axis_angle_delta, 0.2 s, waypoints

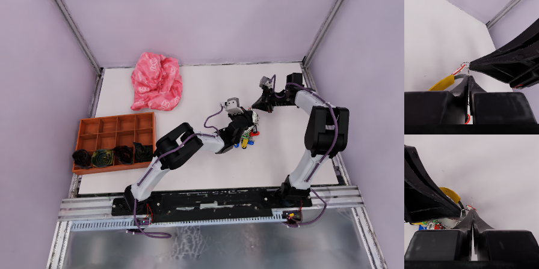R 403 -214 104, 30 85 -43, 94 -34 -1, 2. L 377 -193 94, 90 -42 -12, -25 -72 65, 2. Camera -177 47 947, 47 -2 -89, -5 -100 0

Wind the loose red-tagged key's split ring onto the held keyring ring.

right position: 0.0 0.0 -0.1; rotation: -0.55 0.76 -0.34 0.7; gripper: 0.0
left position: 0.1 0.1 -0.3; rotation: 0.86 0.42 0.29 0.4; gripper: 0.0
